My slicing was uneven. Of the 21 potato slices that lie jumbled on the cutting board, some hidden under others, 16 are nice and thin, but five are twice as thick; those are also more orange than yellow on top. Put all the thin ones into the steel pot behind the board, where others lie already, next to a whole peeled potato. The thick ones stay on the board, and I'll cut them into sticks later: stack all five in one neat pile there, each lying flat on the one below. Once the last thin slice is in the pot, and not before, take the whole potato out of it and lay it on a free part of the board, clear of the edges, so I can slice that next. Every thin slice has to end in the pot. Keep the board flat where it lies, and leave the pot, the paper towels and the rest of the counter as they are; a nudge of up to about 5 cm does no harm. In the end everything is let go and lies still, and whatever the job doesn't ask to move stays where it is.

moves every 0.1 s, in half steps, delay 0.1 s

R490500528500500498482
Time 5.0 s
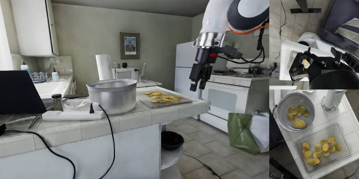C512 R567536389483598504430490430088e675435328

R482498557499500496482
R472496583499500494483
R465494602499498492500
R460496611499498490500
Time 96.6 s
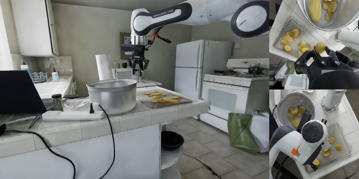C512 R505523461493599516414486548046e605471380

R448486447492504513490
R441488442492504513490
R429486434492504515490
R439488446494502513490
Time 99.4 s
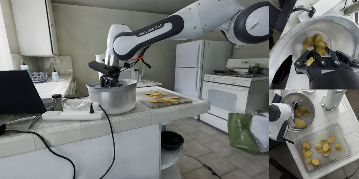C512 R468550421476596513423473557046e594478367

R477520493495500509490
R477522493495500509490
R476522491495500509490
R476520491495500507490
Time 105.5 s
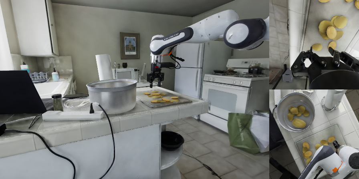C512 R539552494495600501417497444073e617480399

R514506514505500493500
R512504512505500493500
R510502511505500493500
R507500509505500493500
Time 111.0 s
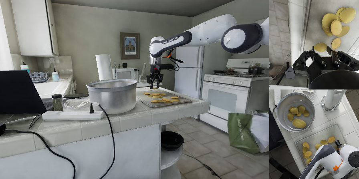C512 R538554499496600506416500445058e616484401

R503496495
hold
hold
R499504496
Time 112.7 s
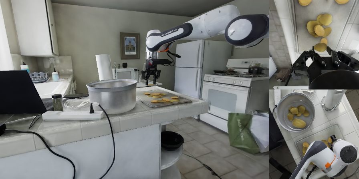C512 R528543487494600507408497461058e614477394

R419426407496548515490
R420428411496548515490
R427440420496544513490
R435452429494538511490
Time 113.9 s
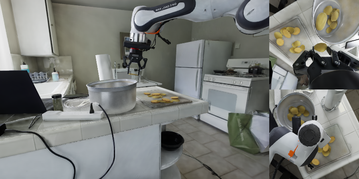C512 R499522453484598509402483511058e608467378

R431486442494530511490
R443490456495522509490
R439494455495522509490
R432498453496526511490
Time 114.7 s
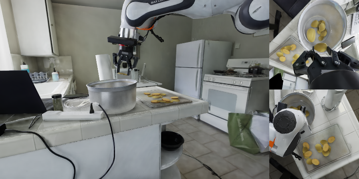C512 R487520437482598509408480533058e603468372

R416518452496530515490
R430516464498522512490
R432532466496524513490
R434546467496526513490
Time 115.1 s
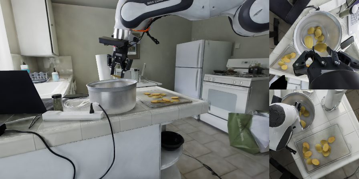C512 R478523428479597510413477544058e600471370

R432558466494530513490
R441578468494524511490
R452590475496518511490
R461594482497514509490
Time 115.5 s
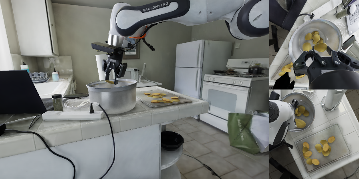C512 R472530423477597510419475554058e597473368

R474570490497512507490
R481558493497508505490
R481548495497506505490
R481544495497504507490
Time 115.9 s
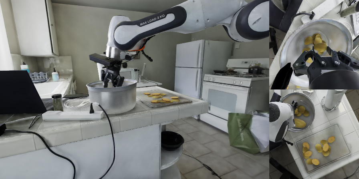C512 R470542421476597511422474557058e596475367

R479542495499504506490
R479540493499504506490
R479534493499504504490
R481528495499504504490
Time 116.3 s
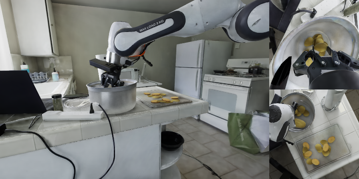C512 R469547421476596511422474557058e595476367

R479526497499504504490
R480522499499504506490
R480522499499504506490
R481524497499504506490
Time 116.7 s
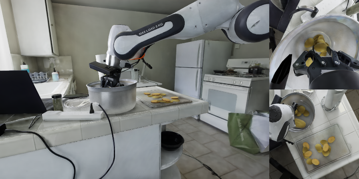C512 R469550421476596511422474557058e595477367

R481520497499504504490
R481514497499504504514
R481510497499504506512
R481506497499504506512
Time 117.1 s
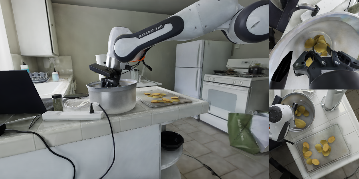C512 R469552421476597511422474557063e595477367

R482506499499504506500
R486508498
R490506499
R492504501
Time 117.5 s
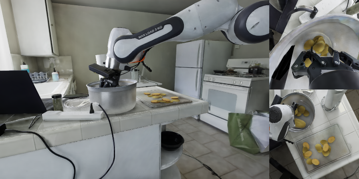C512 R468553420474596511423473558070e594478367

R494500501
R496496501
R496496501
R496496503
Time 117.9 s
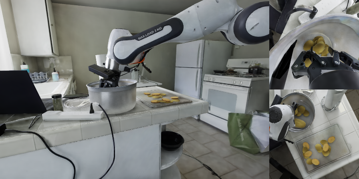C512 R467553420474596511423473558070e594478367

R498498502
R498500500
hold
hold
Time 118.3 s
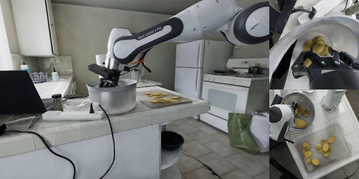C512 R467553420473596511424472558070e594478367

hold
R507454505
R513408508
R527372516501492496500
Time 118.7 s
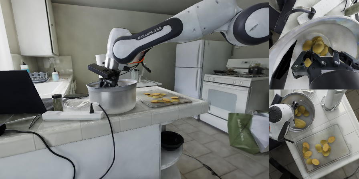C512 R466550421473596511424472558070e594478367

R539350520501482494500
R568360532502472488513
R590380547502466486513
R601424554500468484513
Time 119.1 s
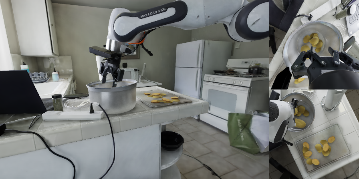C512 R471531424475596511419473552077e596475368

R603458553500470484500
R600482546498472484500
R574496523496480488500
R577502517496480488500
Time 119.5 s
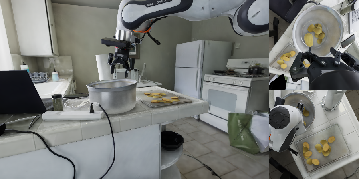C512 R484522435481598509411479541083e602469371

R585502516496478488500
R600500521496474488500
R587496515497480490500
R593496516497478490500
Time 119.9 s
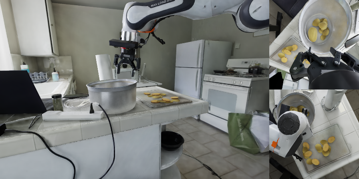C512 R493523441484598508408483534083e605466373

R595498516497476490500
R604502519496474488500
R584502510497480490500
R587510511497480490500
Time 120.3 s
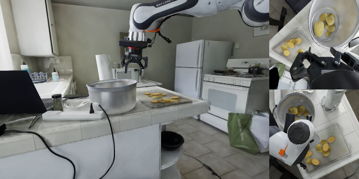C512 R503523446487599506404486526083e610461374

R591518511497476490500
R600528518497474490500
R582520510499478492500
R578530511499478492500
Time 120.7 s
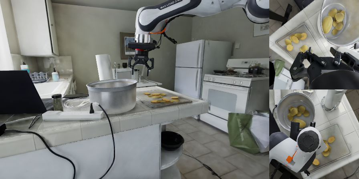C512 R512526450491599504402490519083e613459375

R574540509499476494500
R579552513501474492500
R566542508501480494500
R564548507501478494500
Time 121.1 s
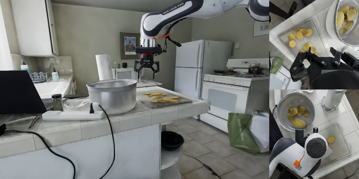C512 R520532454494600501401494511083e616457376

R564554507501476494500
R566562508501474492500
R557548504501478494500
R553544504501480494500
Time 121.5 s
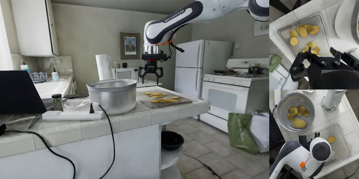C512 R528542457497600499400497502083e618457378

R547540503503480493500
R543538502503480493500
R536534501503482495500
R533530501503484495500
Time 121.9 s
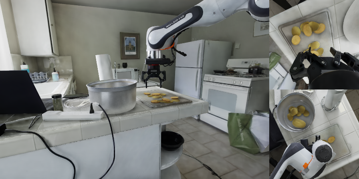C512 R532547459499600499400499497083e618457378

R531526502504486497500
R529524502504488497500
R529522502504488497500
R524518500502490498500
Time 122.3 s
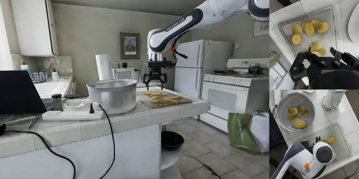C512 R534550460499600499400499495083e619457379

R524518500504490497500
R524520500504490497500
R522516499504490497500
R520512497504490497500
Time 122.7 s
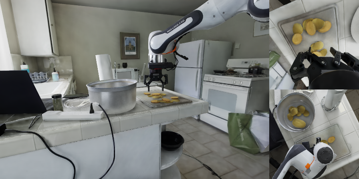C512 R535552460499600499400499494083e619457379

R518508495504492497500
R518506495504492497500
R518506495504492497500
R518506495504492497500
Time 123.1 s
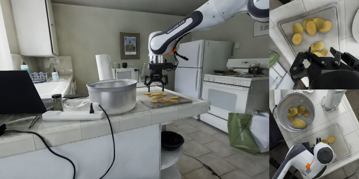C512 R535553460500600499400500494083e619457379

R515504494502492500500
R513498492
R511492492
R507490495
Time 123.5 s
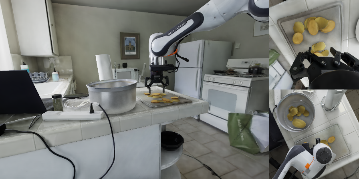C512 R537554460500600500400500490083e620456379

R503492495
hold
hold
R498506502
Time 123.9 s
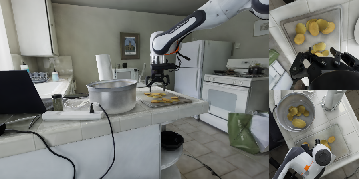C512 R538553459500600500401500490083e621455379

R497506505
R497504505
R497502505
R497502505
R497502505
R497502505
R497502505
R497502505
R497502505
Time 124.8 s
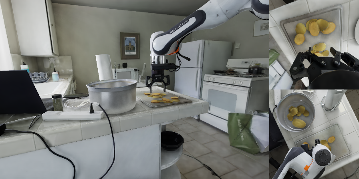C512 R538553459500600500401500490083e621455379

R497500505
R497500505
R497498505
hold
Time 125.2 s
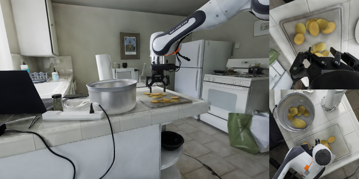C512 R537554460500600500401500490083e621455379

hold
hold
hold
hold
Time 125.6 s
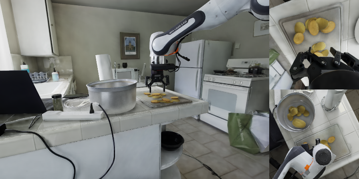C512 R537554460500600500401500490083e620456379

hold
R500514500
R496528503
R494538503
R493540505
R491536507
R491528507
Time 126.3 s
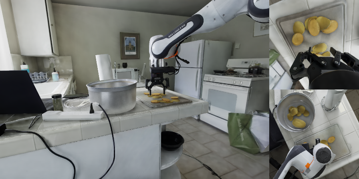C512 R537558460501600499401501490083e619457380

R493520507
R493514505
R495510505
R494508503
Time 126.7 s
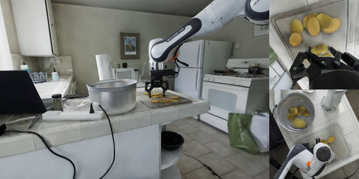C512 R537562461501600499401501490083e618459381

R496508503
R496510501
R498510500500500502493
R498510500500500502493
R500510498500500502486
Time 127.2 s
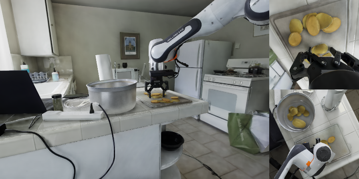C512 R536562461501600500401501490076e618459381

R503514495500500500493
R505514495500500500486
R509518493498500500493
R509518493498500500486
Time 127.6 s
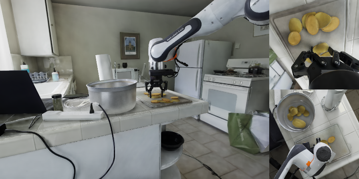C512 R536561462500600500401500490066e618459381

R513522490498500500493
R512522488498500500484
R514524488498500498491
R514524488498500498491
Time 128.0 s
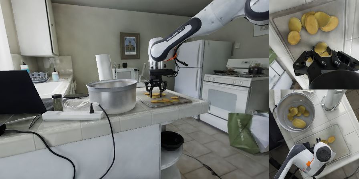C512 R535561462500600501401500490057e618459381

R514524488498500498491
R514524488
R514524488
R514524488
R514524488
R514524488
R513516490
R509506493
R509488493
R507470495
R507462495
R505452495
R503452493
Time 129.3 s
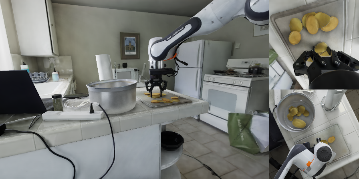C512 R536559462500600500401500490057e618459381

R503458493
R505466493
R505476493
R505480493
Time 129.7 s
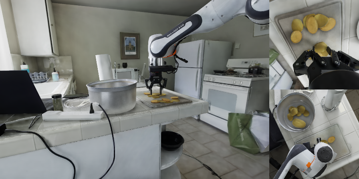C512 R535556462500600500401500490057e618458381

R505482493
R505482493
R505482493
R503486493
R503492495
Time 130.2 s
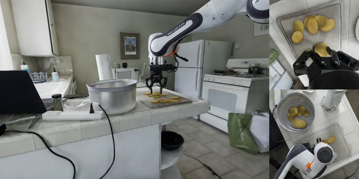C512 R536554462501600500401501490057e619458380

R501500496
R501504496
R501506496
R502506498
R500506498
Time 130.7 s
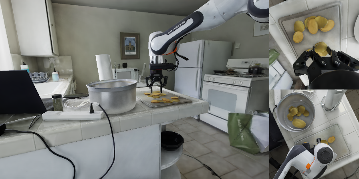C512 R536553461501600500400501490057e619457380

R500504498
hold
hold
hold
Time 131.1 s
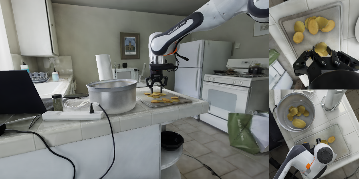C512 R536554461501600500401501490056e619457380

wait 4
R476460489503510506490
R456420476503520508490
R438384465504530512490
R427362458502534512490
R420364449500538512490
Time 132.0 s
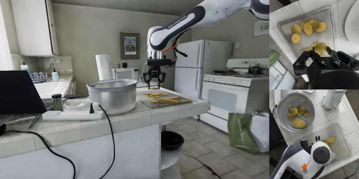C512 R529541458496600504400496499056e620455377

R411376448498538512490
R410410451496536511490
R412440452495532509490
R413460458493530509490
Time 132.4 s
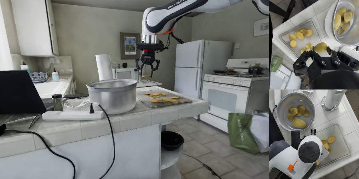C512 R517523449490599506402489514056e619453372

R433482474495522505490
R429494474495522505490
R423500471495522507490
R410500463493526507490
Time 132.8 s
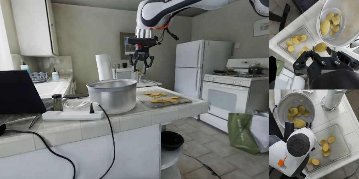C512 R508520444487599507404485523056e616455371

R425500471495520507490
R421502469495522507490
R418504468495522507490
R410502463493526509490
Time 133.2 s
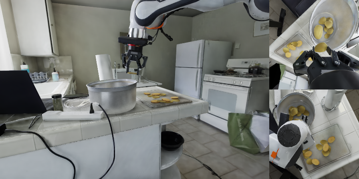C512 R499520439484598508406483530056e612458370

R425504471495520507490
R423508469495520509490
R418512468495522509490
R409512461496526511490
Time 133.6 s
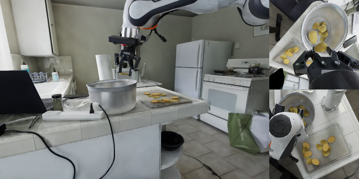C512 R489520433481598509410479538056e607462369

R423510471496520511490
R423528473496520511490
R425544475496522513490
R421556473496526513490
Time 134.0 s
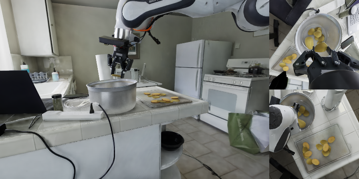C512 R479522427478597510414476546056e602467368

R438546479496520511490
R449556481495518507490
R458566488495516505490
R462576489495518505490
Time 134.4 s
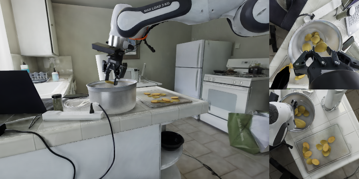C512 R472530423475596511419473552056e598471367

R467566495497514505490
R475564494496512503490
R481558495496510503490
R485552496496508503490
